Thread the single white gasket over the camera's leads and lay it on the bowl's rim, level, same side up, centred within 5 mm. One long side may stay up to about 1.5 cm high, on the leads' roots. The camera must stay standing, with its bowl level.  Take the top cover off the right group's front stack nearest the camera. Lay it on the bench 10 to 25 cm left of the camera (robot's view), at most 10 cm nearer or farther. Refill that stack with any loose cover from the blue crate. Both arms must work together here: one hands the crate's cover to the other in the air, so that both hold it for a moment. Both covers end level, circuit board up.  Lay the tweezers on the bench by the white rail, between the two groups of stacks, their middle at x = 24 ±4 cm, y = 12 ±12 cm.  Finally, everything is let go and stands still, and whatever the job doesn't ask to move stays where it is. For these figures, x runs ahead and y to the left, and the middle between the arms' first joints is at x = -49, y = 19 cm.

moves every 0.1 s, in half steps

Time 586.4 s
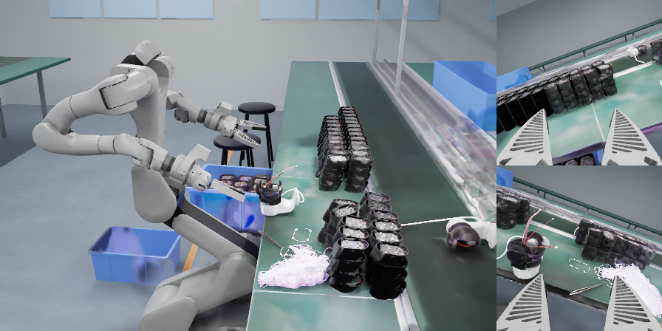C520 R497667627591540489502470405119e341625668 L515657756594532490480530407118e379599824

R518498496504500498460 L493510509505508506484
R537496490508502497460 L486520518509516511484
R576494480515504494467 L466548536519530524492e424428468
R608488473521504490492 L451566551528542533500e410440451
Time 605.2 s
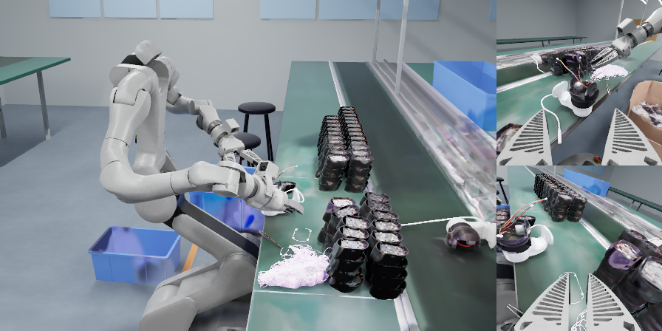C520 R536672612554558562583477449030e415643595 L504669682553541426419498441118e422626824

R458500466460434518500 L522500445497504490500
R461500456457436517500e580294399 L523498465497504492500
R460494446455434515500e601284431 L512500483
R474480444467448509500e588318453 L507498493
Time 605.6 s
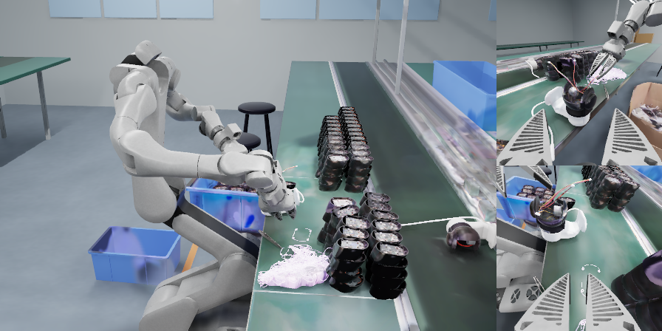C520 R530679616525572565597481483030e427622581 L507669676553538424418499443118e428632820

R459484430459434514500e622280473 L504496498
R443486413452422519500e652254496
R427490397442406522500e684234525
R422482373436408521500e681230535
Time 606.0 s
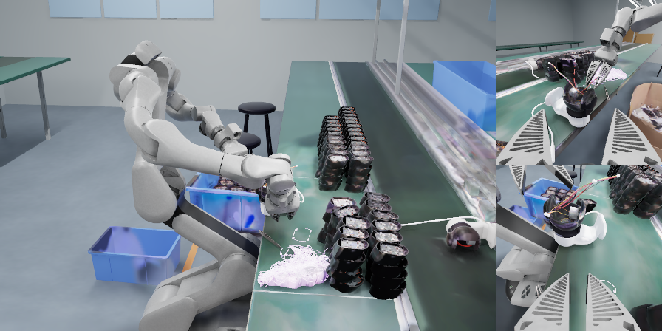C520 R527686628507572569599487504030e439615582 L507669676553537424418500443118e428632819

R426468333427410516500e671230542
R442448293422422508500e642238533
R463430261422438500500e613250524
R485414242425450492500e586270517
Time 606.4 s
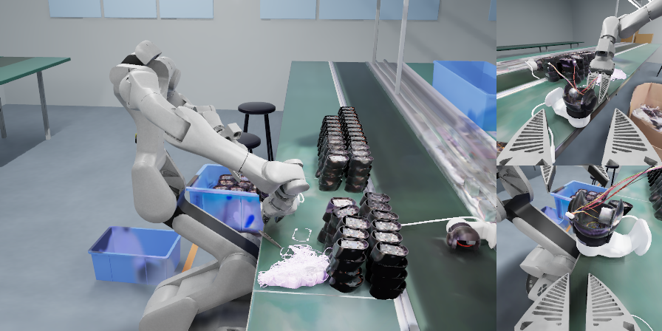C520 R517693635484574566596496528030e452605585 L507669676553537424418500443118e428632819

R505404244430464487500e562296512
R522400268440474484500e539330508
R534402322456482482500e523372506
R538422400474490485500e511422505
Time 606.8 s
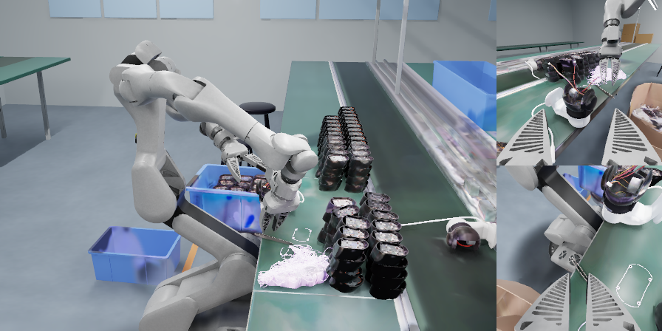C520 R517684606480589542591501540030e458585586 L507669676553537424418500443118e428632819

R530456477493496491500
R508488501
R502496500
R504496502
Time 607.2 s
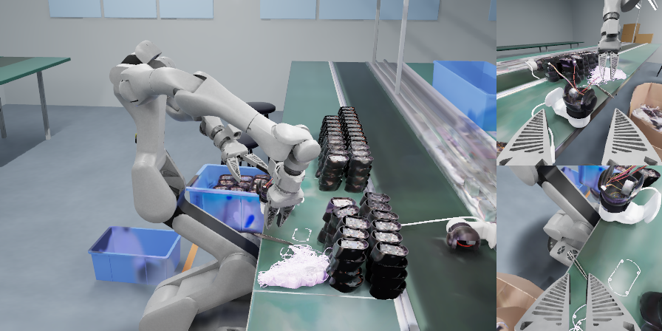C520 R519681605482590540591500541030e459582586 L507669676553537424418500443118e428632819

R502496502
R502496502
hold
hold
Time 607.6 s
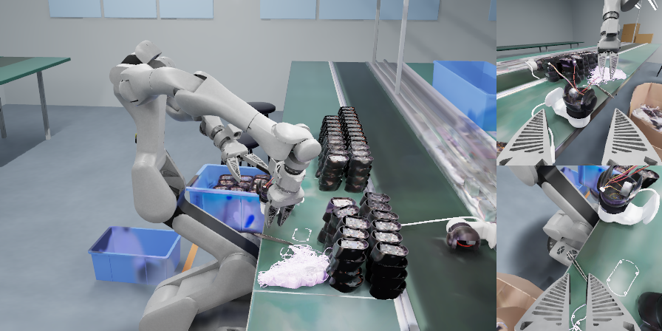C520 R519680605482590540591500541030e459581586 L507669676553537424418500443118e428632819

hold
hold
R498502500493494495500
R496504502489490489500
R503498514478480478500
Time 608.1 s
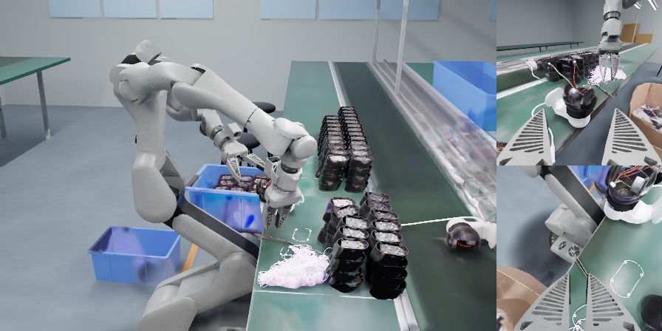C520 R517683605484593533588499547030e456575585 L507669676553537424418500443118e428632819

R504496518469472469500
R509488525464464462500e423416478
R511488525461464458500e413452471
R511494529465466455500
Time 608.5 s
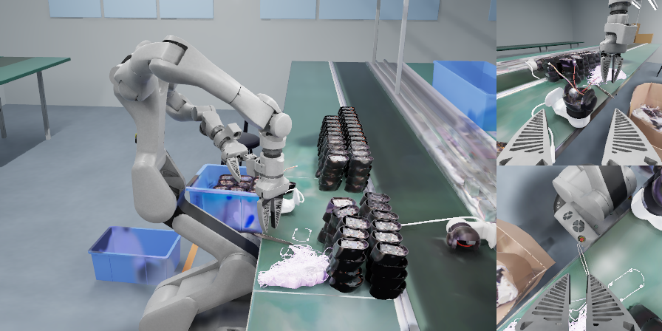C520 R516684606502600504573495568030e444559582 L507669676553537424418500443118e428632819

R505496530463464458500
R507494529464464462500e452498483
R505494528466466463500e464520482
R501500526479478472500
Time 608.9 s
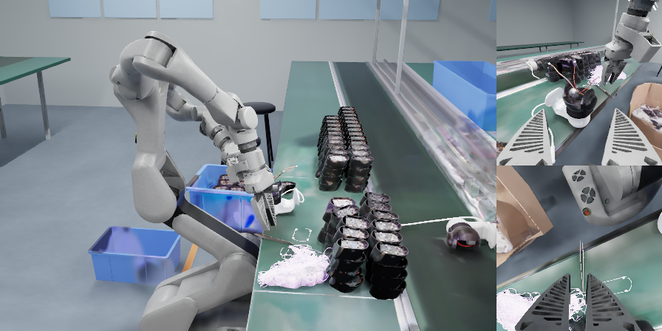C520 R516684610529594483553499585030e435558579 L507669676553537424418500443118e428632819

R496500521486486483500
R503498508493494491500
R498504504e493520493
R498504502
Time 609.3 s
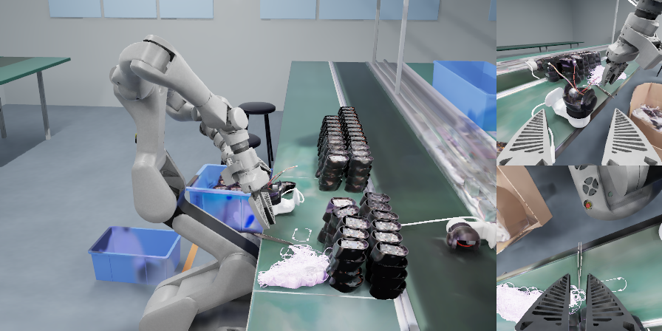C520 R516684611535591480550500587030e434559578 L507669676553537424418500443118e428632819

hold
hold
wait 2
R502510500
R502520500
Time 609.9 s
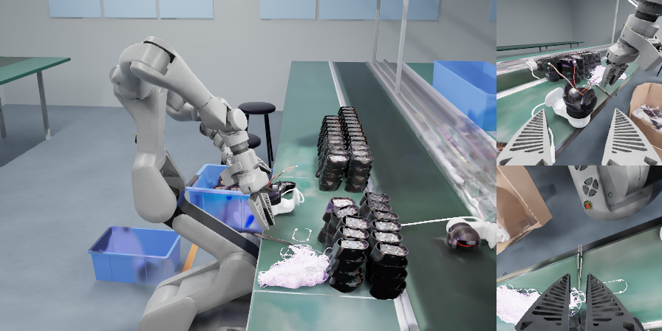C520 R516685611535591480550500587030e434561578 L507669676553537424418500443118e428632819

R504530500e501546490
R508536499e499558488
R498538496
R498532496
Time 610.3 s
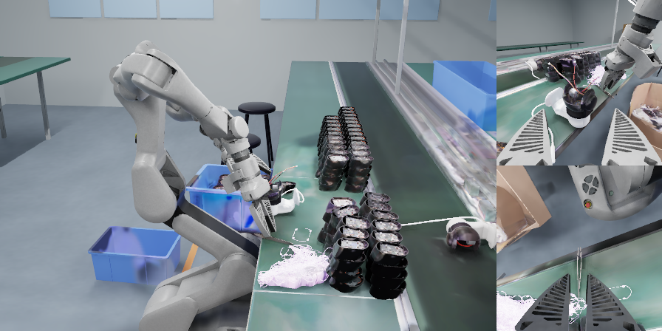C520 R517691611535591480550500587030e434569576 L507669676553537424418500443118e428632819

R504520498e493542493
R508516497e487550491
R494516499
R494510499
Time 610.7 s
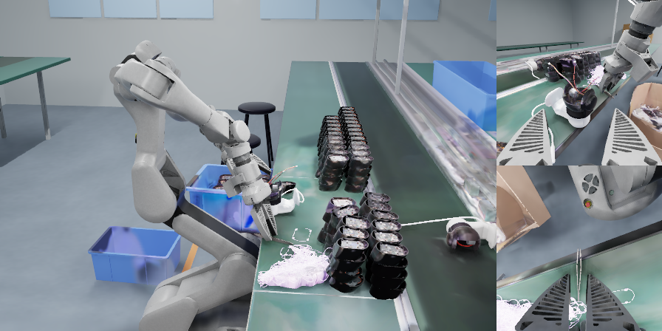C520 R518694610536591480550499587030e433575576 L507669676553537424418500443118e428632819

R500502500500500500495
R502500500500500500495e496516498
R502500500500500500492e496516498
R496504500500500502492
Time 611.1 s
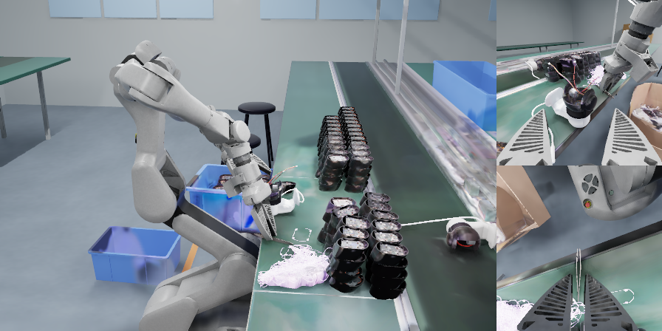C520 R518694611536591480550499587020e432576575 L507669676553537424418500443118e428632819

R500500498498500500492
R500500500500500500492
R502498500500500500493
R502498502500500500495
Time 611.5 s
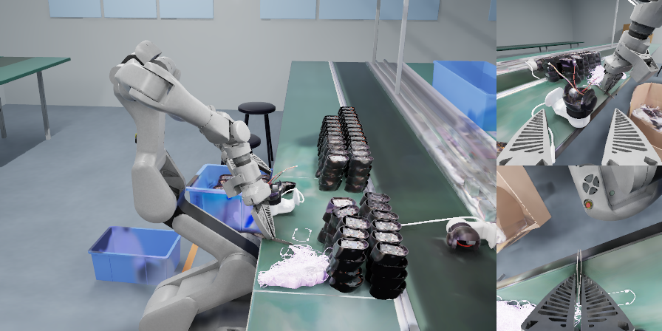C520 R518694610535591480550500587007e432576575 L507669676553537424418500443119e428632819

R502498500500500500495
R498502498500500500495
R500500500500500500495
R500500500500500500495
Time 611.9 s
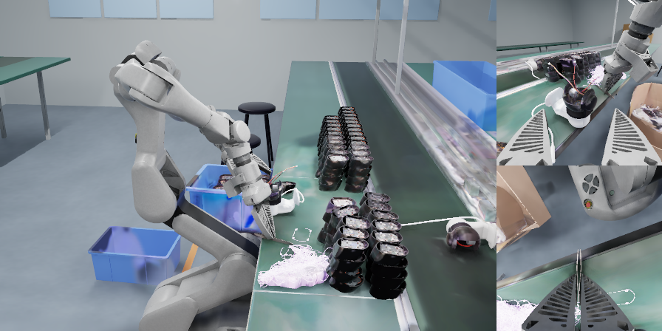C520 R518694610535591480550500587006e432576575 L507669676553537424418500443119e428632819

R500500500500500500506
hold
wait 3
R500486500
R502472502
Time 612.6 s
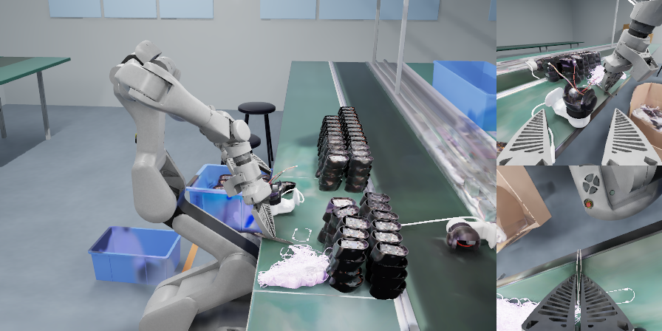C520 R518692610535591480550500587006e432576575 L507669676553537424418500443119e428632819

R511446507500494500500
R517426510500490500500e477494496
R540416520500474498500e488486499
R560418532502460498500
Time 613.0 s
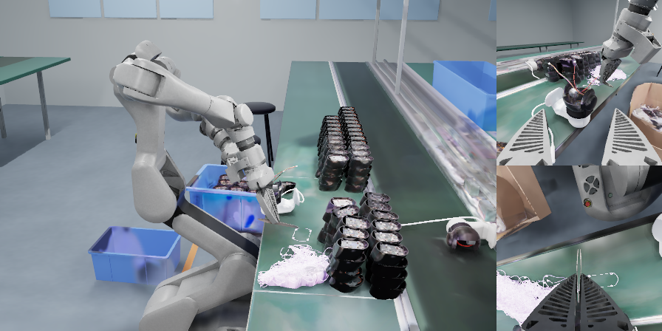C520 R523679614537592485538500593006e430573575 L507669676553537424418500443119e428632819

R575422540502448498500
R581426542500442498500
R585440545498440500500
R588452551498440500500e578466534
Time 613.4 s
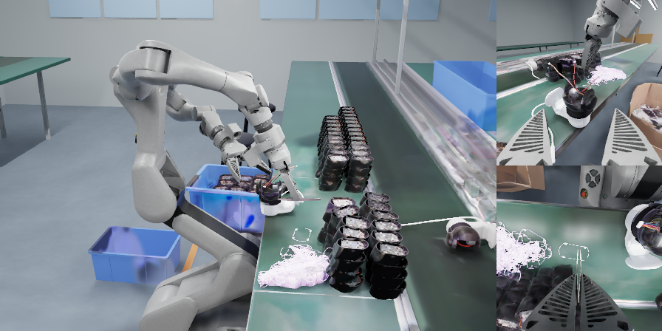C520 R541664624543590502498499600006e440563580 L507669676553537424418500443119e428632819

R593480563496440500500e595486544
R594506573498442502500
R597518582498442502500
R601518586498442502500
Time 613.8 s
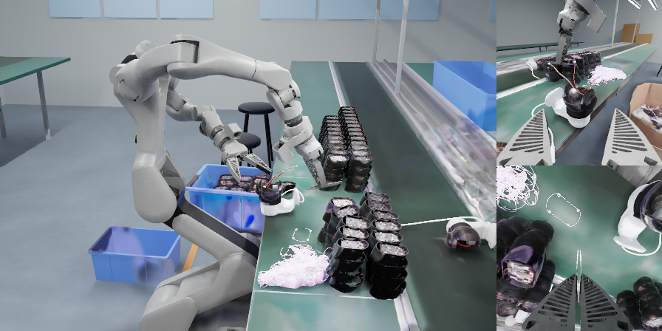C520 R563660639540590519457500590006e459562591 L507669676553537424418500443119e428632819

R597534582500450502500
R593552579498458502500
R586576571498470502500
R580592570498478504500e581602606
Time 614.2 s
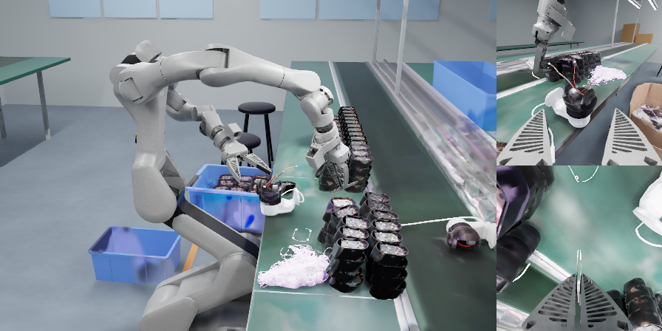C520 R582669653534590528435501576006e478571609 L507669676553537424418500443119e428632819

R558606552498484504500e563612598
R537614542499490506500
R517596526498494504500
R506576519
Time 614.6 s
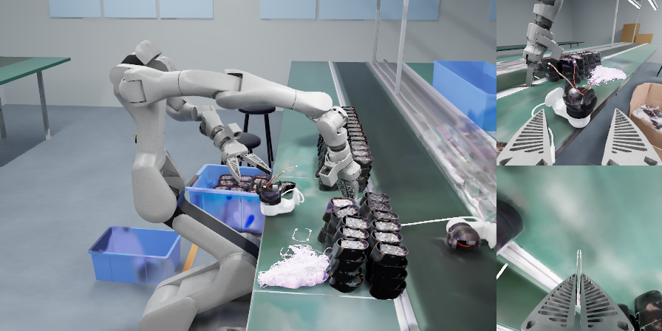C520 R590687659530591529431500572006e486590625 L507669676553537424418500443119e428632819

R499550508
R496532504
R496520502
R498514500e501516510
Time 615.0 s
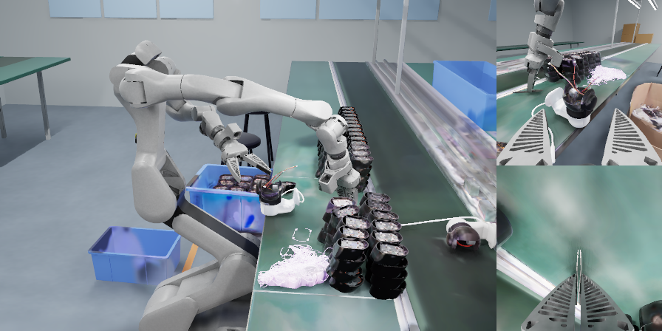C520 R590693660530591529430500572006e486595627 L507669676553537424418500443119e428632819

R498508500
R496506500
R496504498
R496502500
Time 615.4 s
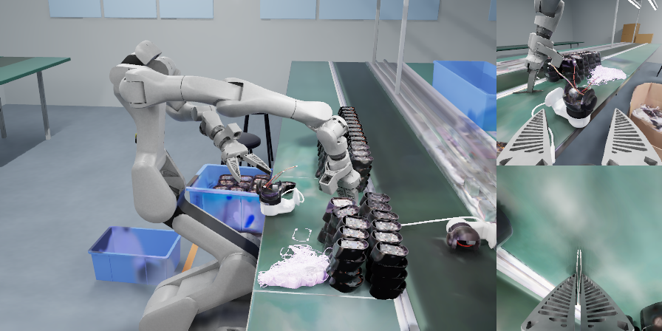C520 R590693660530591529430500572006e486596628 L507669676553537424418500443119e428632819

R496502502
hold
hold
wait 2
R500500500500500500516
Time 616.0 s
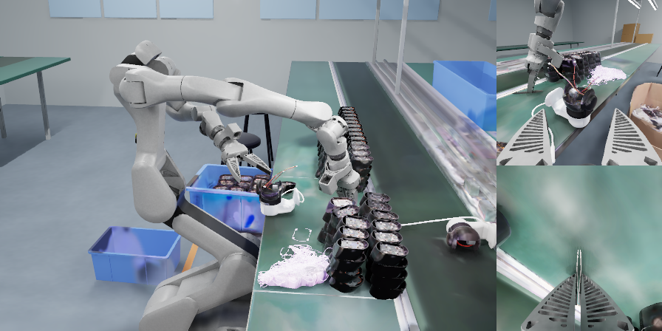C520 R590693660530591529430500572008e486596628 L507669676553537424418500443119e428632819

R500500500500500500516
R500500500500500500511
hold
hold
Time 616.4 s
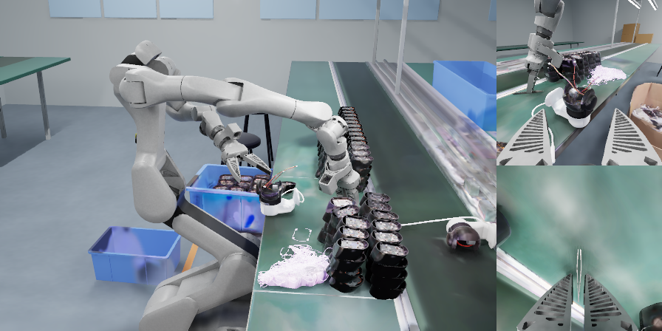C520 R590693660530591529430500572021e486595627 L507669676553537424418500443119e427632819

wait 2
R498486498 L500504500496498496500
R496472496 L500510500489498493500
R486438485498504500500 L507524485485500492500
R474416479498508500500 L517532472485500490500
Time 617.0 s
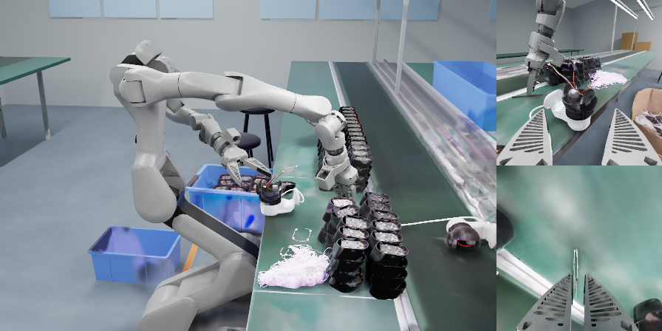C520 R586688659528592528431499572021e485589622 L508672674555529421418500443119e425635818

R446402465496516502540 L534524456489498493500
R423404456495524507540 L547514445494498497500
R405418440493532511540 L547506449
R398432430491538513538 L540506460
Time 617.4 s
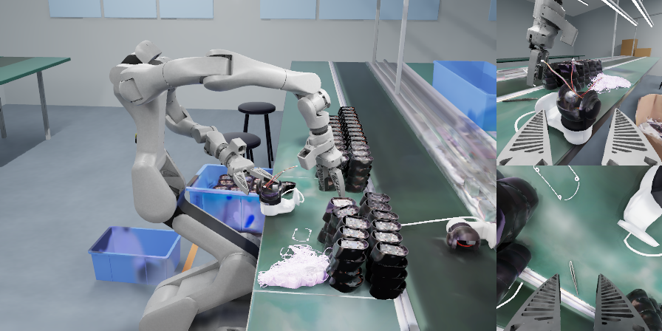C520 R570673650527595519446499584076e478572608 L515676664556524421418500442119e429645809

R396462412488544519528 L527504471
R401484402489548525511 L520504478
R411512397489548527500 L513504489
R423528397489546527500 L508504495
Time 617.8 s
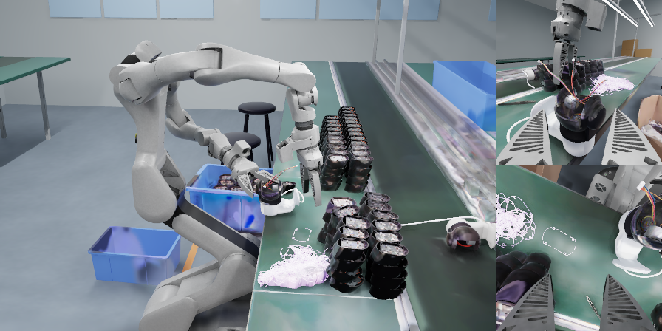C520 R550672632512599505477498597095e473568602 L519676660556523421418500442119e432648805

R447552415492538523500 L502504498502500500495
R467570433494528519500 L500504500502500500495
R477578456495518515500 L500502500502500500495
R483574474497512510500 L500502500500500500495
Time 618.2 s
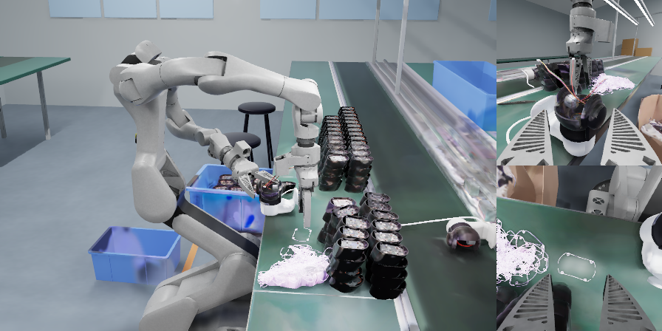C520 R544684620501600500495500600095e475574604 L519677660556524421418500442112e432649804

R489558491500506504500 L500500500500500500495
R494548499 L500500500500500500495
R500532498 L500500500500500500495
R500522498 L500500500500500500495
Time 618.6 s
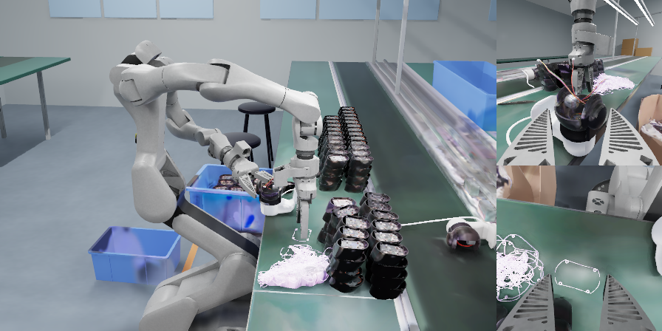C520 R543692619500600500496500600095e476578604 L519677660556524421418500442103e432649804

R502510498 L500500500500500500495
R502504498e505494506 L500500500500500500495
Re505492506 L500500500500500500495
R506496501 L500500500500500500495
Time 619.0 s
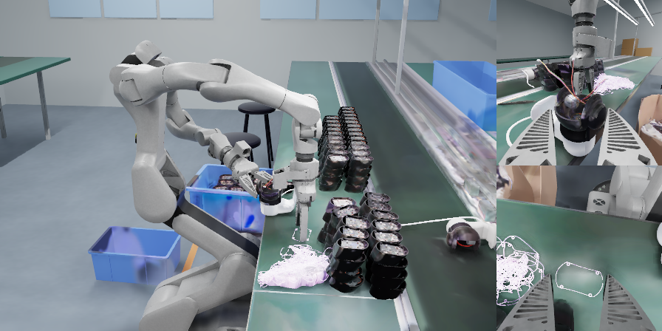C520 R542694619500600500496500600095e476578604 L519677660556524421418500442096e432649804

R507496505 L500500500500500500495
R504498502 L500500500500500500495
L500500500500500500495
L500500500500500500495
